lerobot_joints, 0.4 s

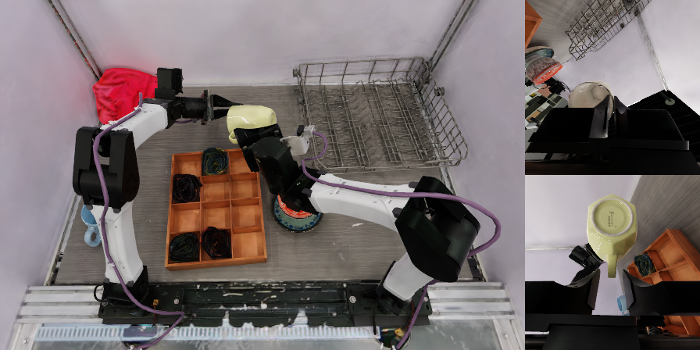R joints 51 95 58 17 33 90, 355 46 217, 92 28 -28, -21 -27 -94, 44. L joints -9 123 90 -9 66 -104, 463 65 211, 17 -95 -27, 82 -2 58, 5. Camera -114 -8 855, 50 1 -87, -1 -100 -2
{"right_j1.pos": 51.3, "right_j2.pos": 95.0, "right_j3.pos": 57.6, "right_j4.pos": 17.2, "right_j5.pos": 33.1, "right_j6.pos": 89.7, "right_grip.pos": 51, "left_j1.pos": -8.9, "left_j2.pos": 122.6, "left_j3.pos": 90.2, "left_j4.pos": -8.6, "left_j5.pos": 66.1, "left_j6.pos": -104.5, "left_grip.pos": 6}

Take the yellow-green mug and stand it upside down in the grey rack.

{"right_j1.pos": 49.7, "right_j2.pos": 98.7, "right_j3.pos": 60.1, "right_j4.pos": 19.1, "right_j5.pos": 32.2, "right_j6.pos": 89.1, "right_grip.pos": 52, "left_j1.pos": -8.9, "left_j2.pos": 122.9, "left_j3.pos": 90.2, "left_j4.pos": -8.7, "left_j5.pos": 66.1, "left_j6.pos": -104.5, "left_grip.pos": 0}
